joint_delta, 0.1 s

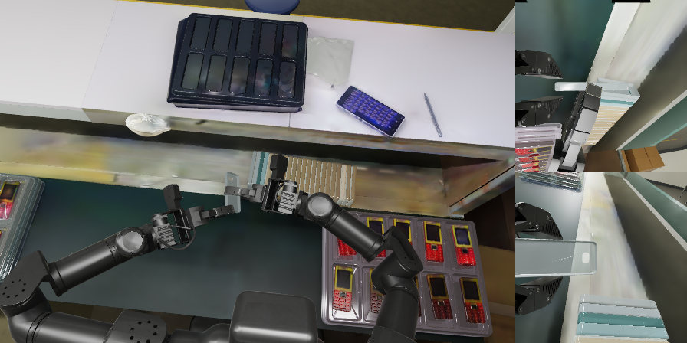R joints -57 -26 66 -91 -133 24 -40, 483 135 97, 23 71 -67, 10 -70 -71, 60. L joints -61 85 -83 -132 140 10 22, 413 145 114, 44 -61 -66, 10 -70 71, 30. Camera 59 33 1245, 41 2 -91, 10 -99 2

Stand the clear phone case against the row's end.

R500500500500500500500485 L502493498505499497503496
